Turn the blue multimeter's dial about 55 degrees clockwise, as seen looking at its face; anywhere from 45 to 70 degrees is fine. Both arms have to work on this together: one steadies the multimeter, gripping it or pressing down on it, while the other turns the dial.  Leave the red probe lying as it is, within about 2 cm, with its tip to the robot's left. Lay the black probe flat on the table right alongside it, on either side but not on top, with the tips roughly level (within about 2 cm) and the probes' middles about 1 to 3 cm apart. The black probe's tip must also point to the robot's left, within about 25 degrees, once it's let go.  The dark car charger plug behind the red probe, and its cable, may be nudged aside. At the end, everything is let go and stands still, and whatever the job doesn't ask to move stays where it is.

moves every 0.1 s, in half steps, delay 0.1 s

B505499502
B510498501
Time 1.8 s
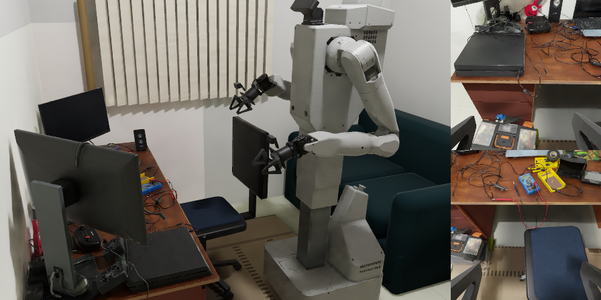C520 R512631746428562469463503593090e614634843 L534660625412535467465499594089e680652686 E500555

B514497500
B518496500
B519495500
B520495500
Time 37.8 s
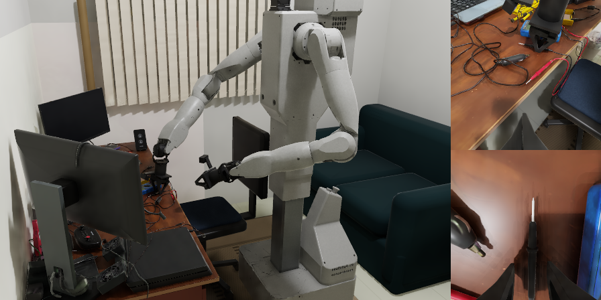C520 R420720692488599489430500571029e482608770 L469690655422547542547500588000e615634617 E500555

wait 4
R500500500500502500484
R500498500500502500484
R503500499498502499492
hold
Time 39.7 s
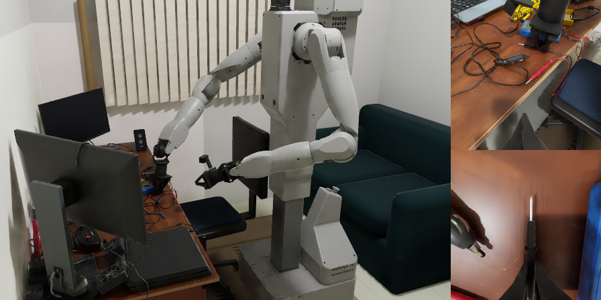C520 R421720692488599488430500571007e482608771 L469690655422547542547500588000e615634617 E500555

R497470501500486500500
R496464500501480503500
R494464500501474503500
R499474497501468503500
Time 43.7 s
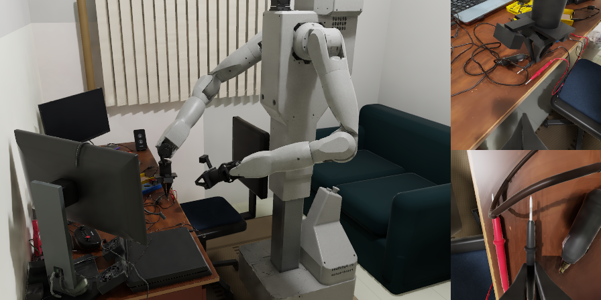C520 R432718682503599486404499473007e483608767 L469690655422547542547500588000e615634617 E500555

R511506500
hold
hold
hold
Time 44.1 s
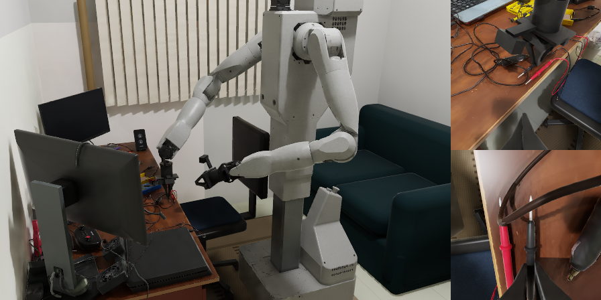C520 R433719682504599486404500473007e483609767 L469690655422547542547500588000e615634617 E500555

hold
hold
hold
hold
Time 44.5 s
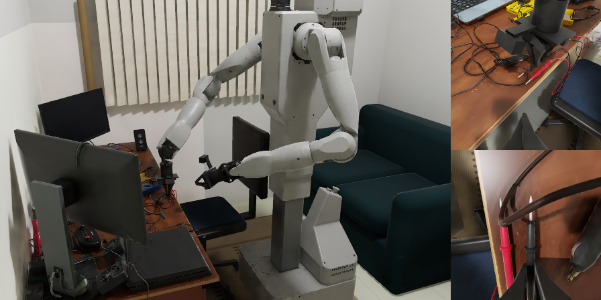C520 R434719682504599486404500473007e483609767 L469690655422547542547500588000e615634617 E500555

hold
hold
hold
R504498501
R507498503
R506500502
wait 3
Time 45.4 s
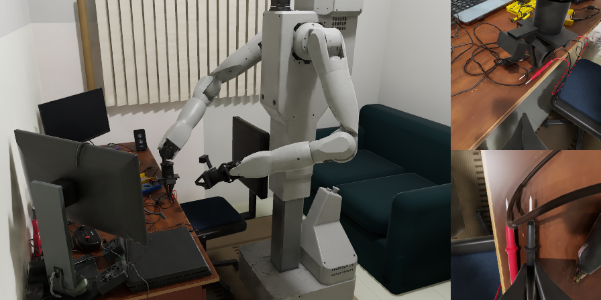C520 R435720682504599486404500472007e483609767 L469690655422547542547500588000e615634617 E500555

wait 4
R499496502500500500506
R500496500500500500506
R500498500500500500505
hold
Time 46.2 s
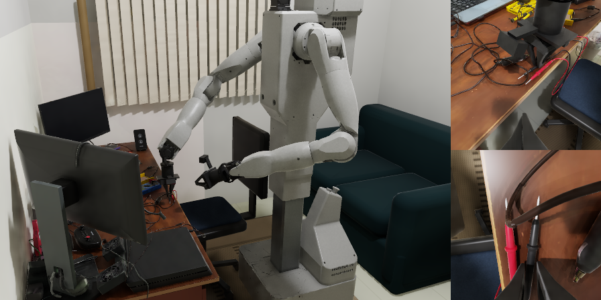C520 R434720682504599486404500472012e483609767 L469690655422547542547500588000e615634617 E500555

hold
hold
R498492499
R500488500
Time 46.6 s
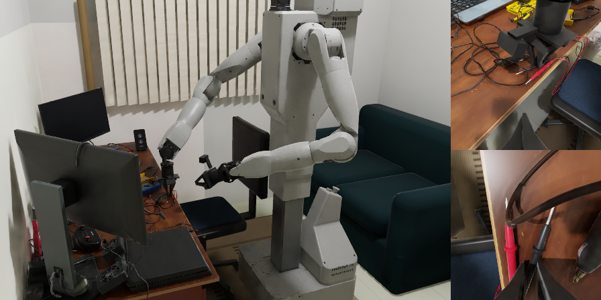C520 R435720682504599486404500472012e483609768 L469690655422547542547500588000e615634617 E500555

R499476502
R498468506
R492448510500500500518
R488432515500500500518
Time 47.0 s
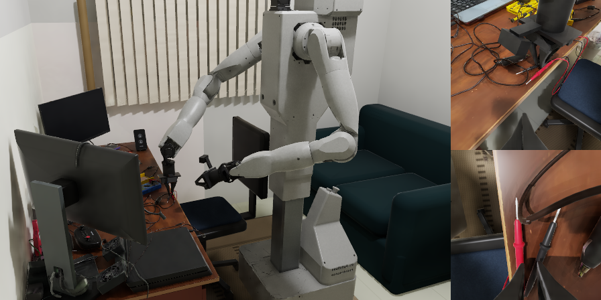C520 R436716683505599486404501472019e482607772 L469690655422547542547500588000e615634617 E500555

R484428520499500502511e486476548
R482432525e489476547
R490454522
R499474519
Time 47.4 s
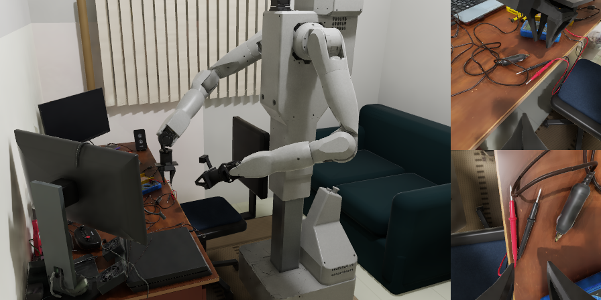C520 R432702686503599485404499472030e479603779 L469690655422547542547500588000e615634617 E500555

R499486508
R502492501
R503496499
R503498499
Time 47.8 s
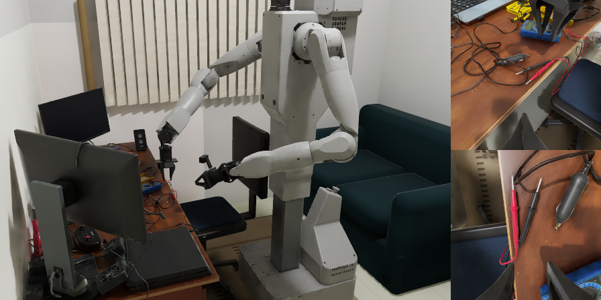C520 R432702688503599486404499472030e479602781 L469690655422547542547500588000e615634617 E500555

hold
R503498497
hold
hold
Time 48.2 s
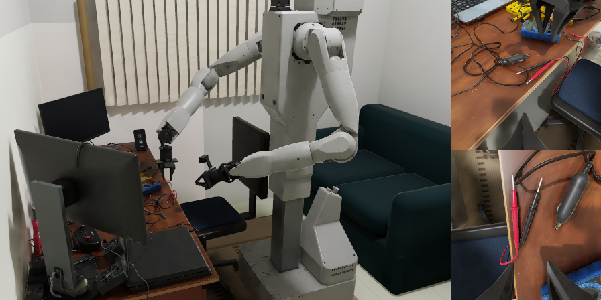C520 R433702688503599486404499472030e479602781 L469690655422547542547500588000e615634617 E500555

hold
hold
hold
hold
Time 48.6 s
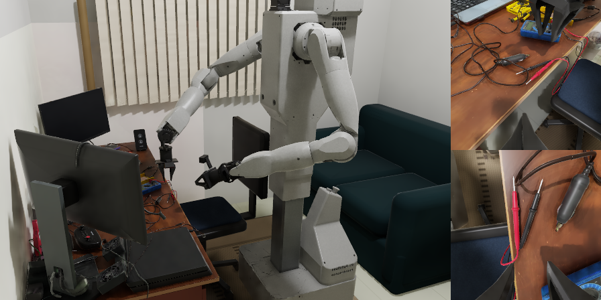C520 R433702687503599486404499472030e479602781 L469690655422547542547500588000e615634617 E500555

hold
hold
hold
hold
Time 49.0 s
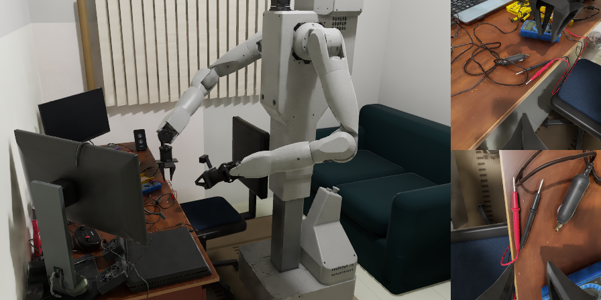C520 R433702687504599486404499472030e479602781 L469690655422547542547500588000e615634617 E500555

done
